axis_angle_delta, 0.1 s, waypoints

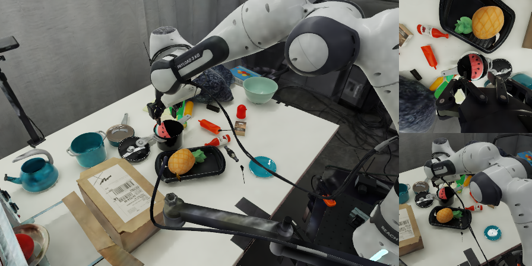R 754 63 134, 10 -2 -99, 15 99 0, 65. Camera 109 588 747, 52 -57 -64, -74 -67 0

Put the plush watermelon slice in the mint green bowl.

position: 0.8 -0.1 -0.6; rotation: 0.45 0.51 0.73 1.9; gripper: 6.4
